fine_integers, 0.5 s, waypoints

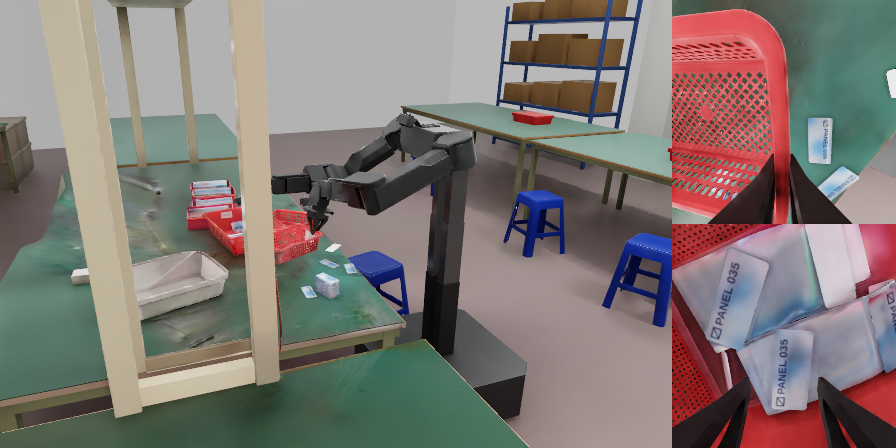R 618 -306 78, 23 1 -97, -16 -99 -5, 52. L 458 -13 127, 23 -1 -97, -91 -35 -21, 9. Camera 982 1690 807, -32 -88 -34, -94 34 0
61809,-30584,7783,-30808,2498,-3579,5233,45765,-1286,12736,-24733,17086,-2932,946

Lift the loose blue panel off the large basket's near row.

61632,-31024,6633,-30884,2672,-3216,5334,45745,713,14107,-24504,17060,-3054,21
